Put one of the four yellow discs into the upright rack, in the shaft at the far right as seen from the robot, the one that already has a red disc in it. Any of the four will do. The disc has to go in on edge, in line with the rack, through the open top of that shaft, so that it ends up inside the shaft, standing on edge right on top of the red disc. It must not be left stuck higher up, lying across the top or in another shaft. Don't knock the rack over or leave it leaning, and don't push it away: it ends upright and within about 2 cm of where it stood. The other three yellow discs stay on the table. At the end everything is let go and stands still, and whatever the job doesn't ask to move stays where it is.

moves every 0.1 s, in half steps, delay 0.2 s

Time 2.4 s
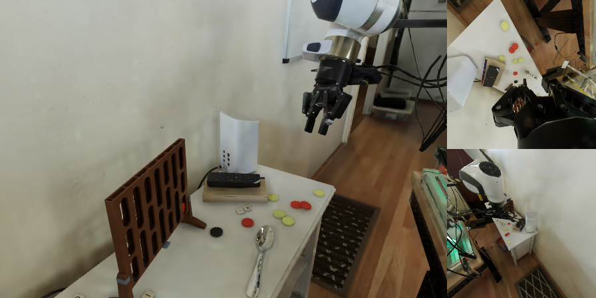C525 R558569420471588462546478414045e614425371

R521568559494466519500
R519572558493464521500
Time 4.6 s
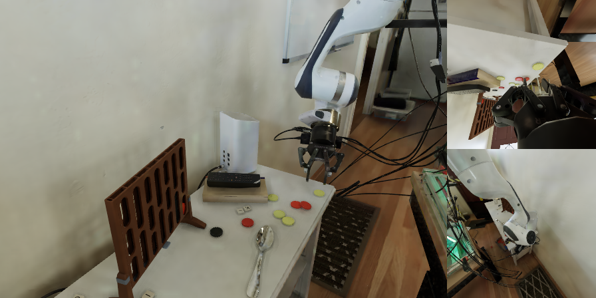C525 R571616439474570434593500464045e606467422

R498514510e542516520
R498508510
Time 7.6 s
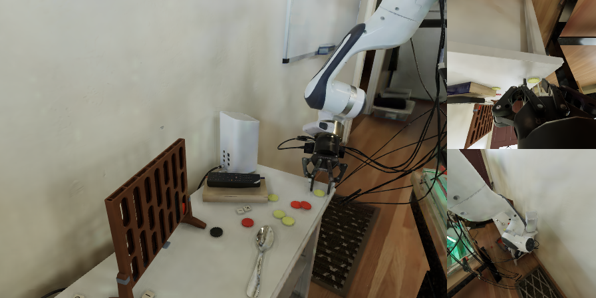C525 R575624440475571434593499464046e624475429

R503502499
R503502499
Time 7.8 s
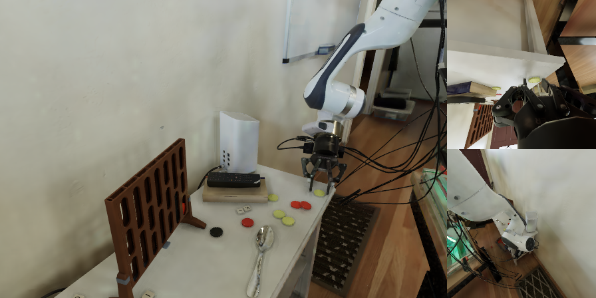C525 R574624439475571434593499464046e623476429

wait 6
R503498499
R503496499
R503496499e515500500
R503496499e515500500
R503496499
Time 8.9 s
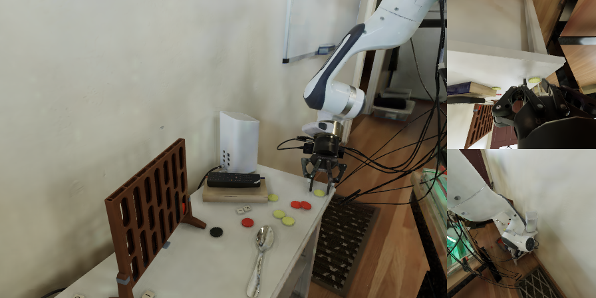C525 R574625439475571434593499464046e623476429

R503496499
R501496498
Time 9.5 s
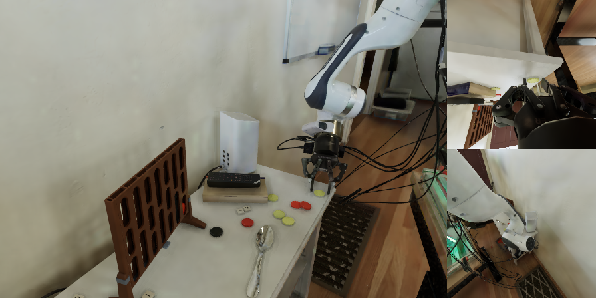C525 R575624440475571434593499464046e625476429

R495498496
R497498497
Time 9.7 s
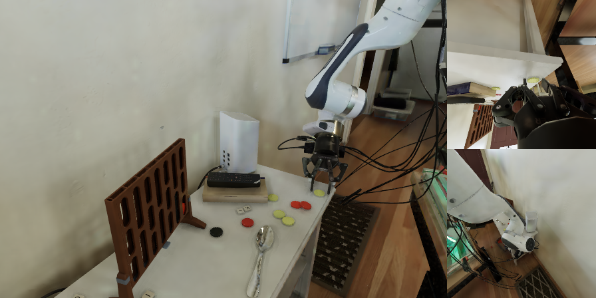C525 R575624440475571434593499464046e626476429

hold
hold
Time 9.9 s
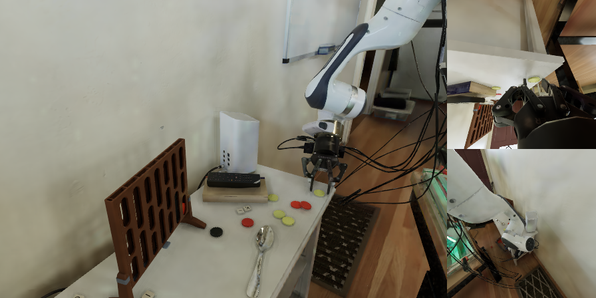C525 R574624439475571434593499464046e626476429

hold
hold
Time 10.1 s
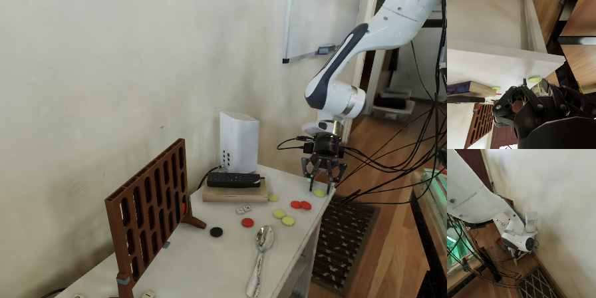C525 R574624439475571434593499464046e626476429

R504498502500500500460
R504498502500500500460
R504498502500500500460
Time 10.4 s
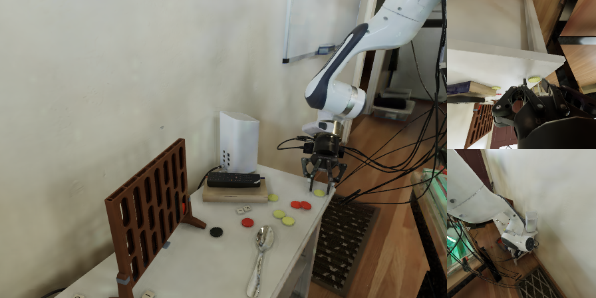C525 R574624439475571434593499464043e626476429

R504498502500500500468
R502498501500500500470
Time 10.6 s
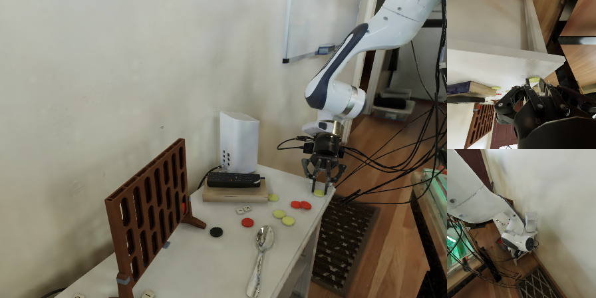C525 R574624439475571434593499464030e626476429

R502498501500500500470
R502498501500500500470
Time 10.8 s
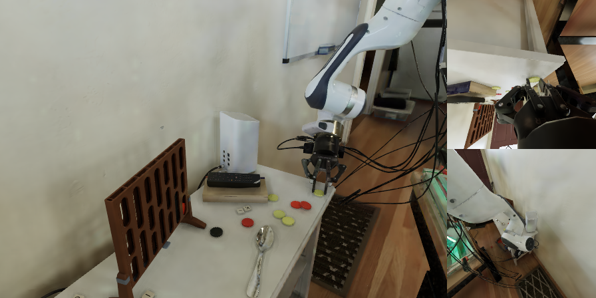C525 R574624439475571434593499464030e626476429

hold
hold
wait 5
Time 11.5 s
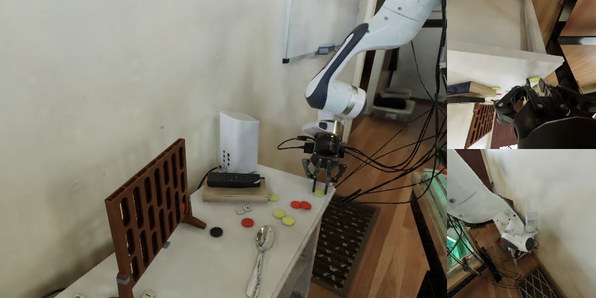C525 R575624439475571434593499464030e626475429

hold
R497476497503496503490
R495454496507494505490
R485420489520484510490
R475392483530476517490e534390445
R462378471537470520490e540376430
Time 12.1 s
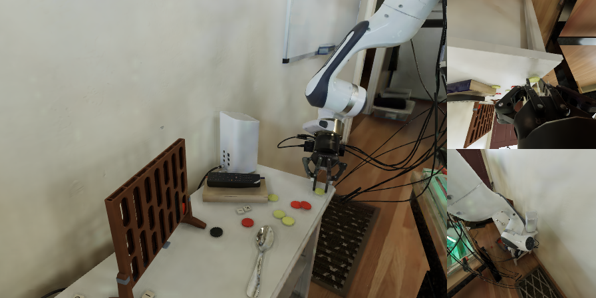C525 R574621440475572435594501465030e626472427

R462376462542466520490
R460388455544464519490
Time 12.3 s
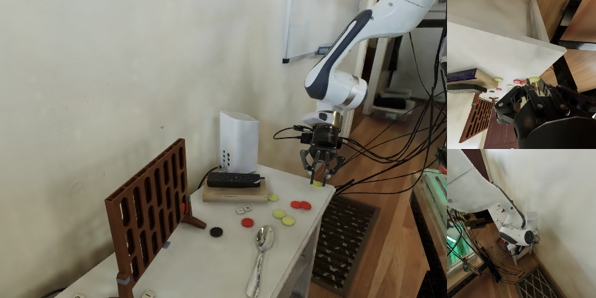C525 R570612439476576440596508472030e627464424

R457400452544464519490e523392414
R452410449545462517490e521408418
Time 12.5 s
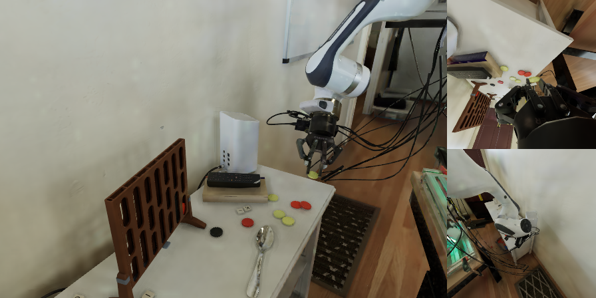C525 R566604436476580446597516480030e629456418

R448414452546464519490
R447422456546466519490
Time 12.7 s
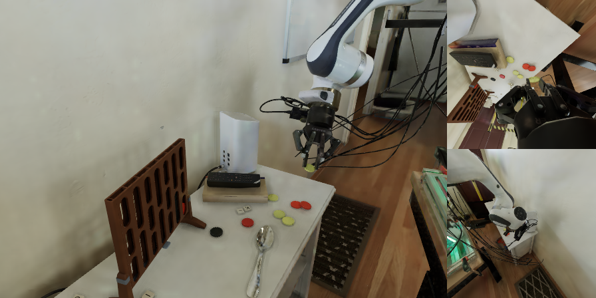C525 R562598433477584450597520488030e630450414

R445426460546466519490
R442430463547464517490e507444431
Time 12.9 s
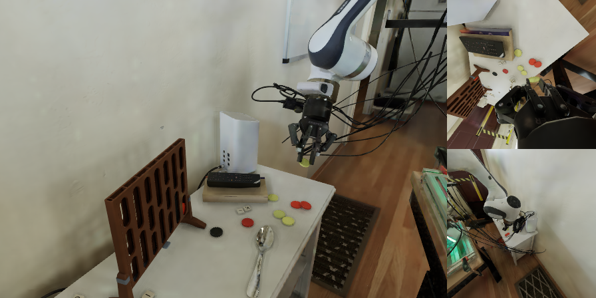C525 R557592429476587457597526499030e631445409

R437430465547464517490e507452436
R434434470546466519490
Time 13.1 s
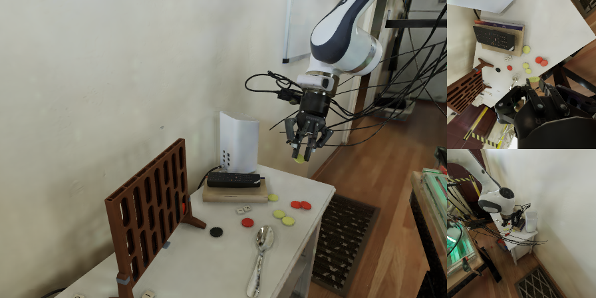C525 R550586424475591466594531513030e631439403

R433440474544472519490
R447452487533480514490
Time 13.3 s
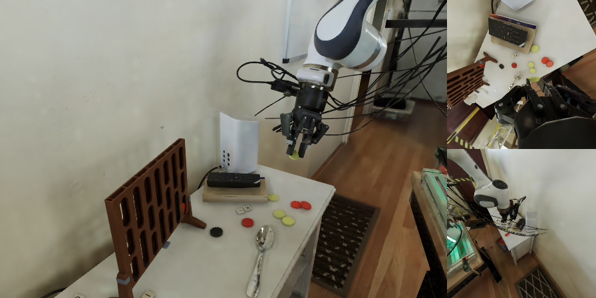C525 R545582420473593474591534526030e631436399

R444454488534480512490e493480469
R437450491537476515490e489482469
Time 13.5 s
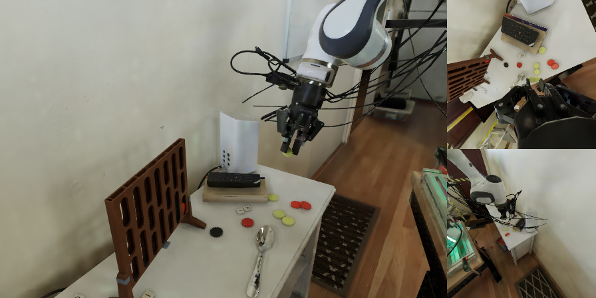C525 R542579417471593478588535533030e630435396

R441454497531482515490
R432452491532482518490
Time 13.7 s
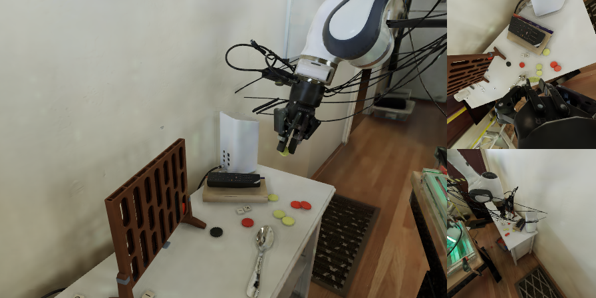C525 R538577414470594485584533543030e629433394

R424448490535482519490
R431452495532486516490e463482463
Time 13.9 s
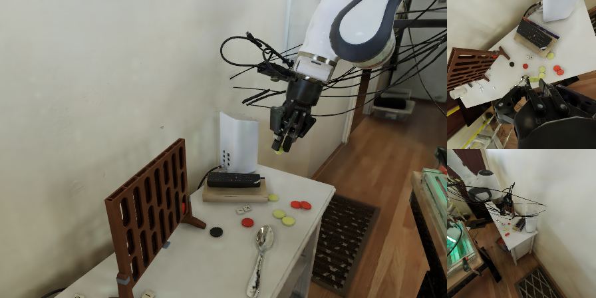C525 R535575412468594488581534549030e628432393

R423450487535482515490e447478450
R417448487536482517490
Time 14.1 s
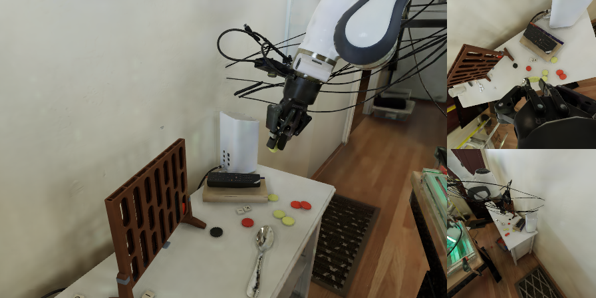C525 R530572410464593494575533557030e626431390

R424454494531486515490
R417450491532484516490
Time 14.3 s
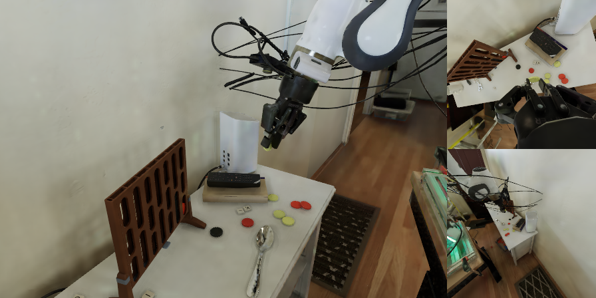C525 R526570407461592498571531563030e622430388

R411446489536482517490
R419448492532484518490
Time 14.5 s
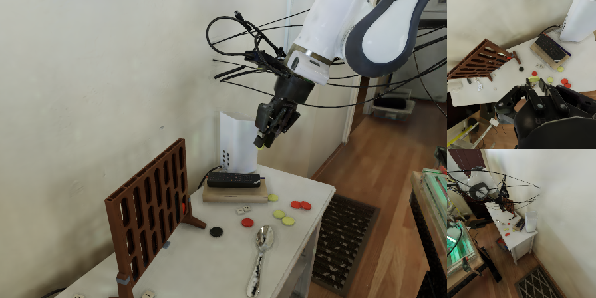C525 R521569405459591501567529569030e617429384

R410444488535482519490e430488412
R402440485539478521490
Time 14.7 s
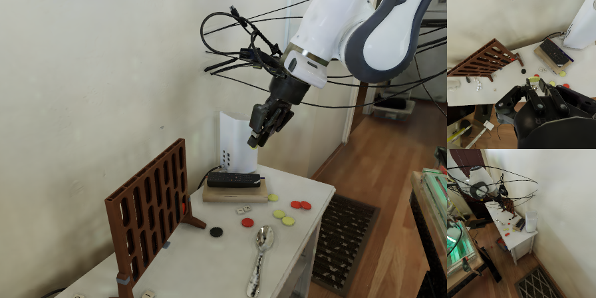C525 R517567403456590505563527573030e612428380

R412448487533480518490e444498431
R403450479535476519490e435504432
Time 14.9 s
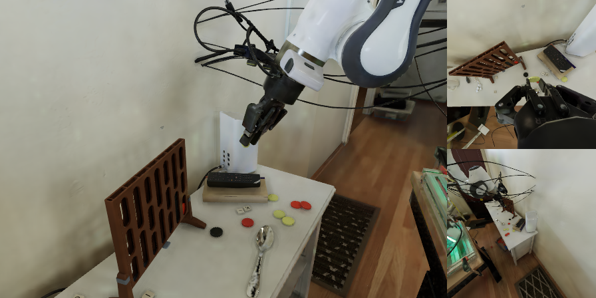C525 R512565402453588509559523577030e608427375

R393452470537474520490e426510428
R398458475535476519490e426514432
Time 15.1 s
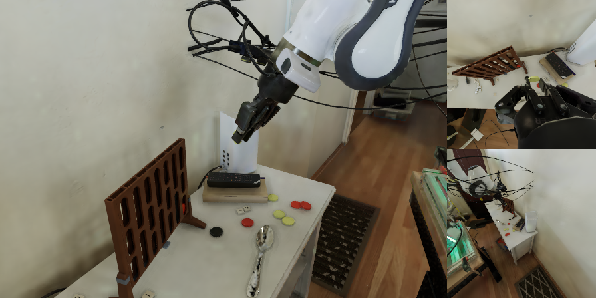C525 R509563401450586512556521580030e605427371

R389462475535474519490e416522430
R385466475538474518490e411528428
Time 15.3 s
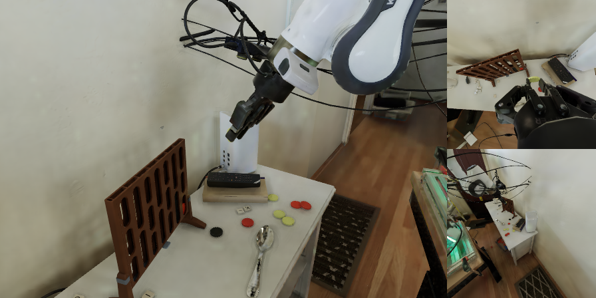C525 R505561399447583515551517584030e602427367

R384474477536474517490e406532430
R386482483535476515490e404536434
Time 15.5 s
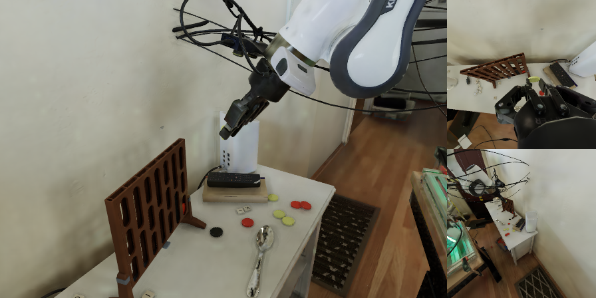C525 R502559397444581517548515586030e600427365

R400490491531478513490e410538441
R416502499525484508490
